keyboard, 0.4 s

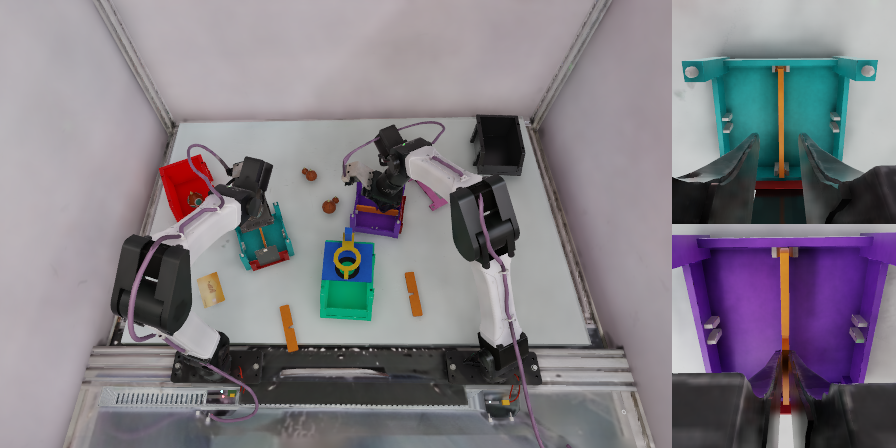R 99 924 581, -39 92 7, 18 0 98, 4. L -222 879 512, -17 85 49, 94 0 34, 27. Camera 968, -2 87 50, 100 3 0

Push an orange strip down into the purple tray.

R> f3 x4 L> x1
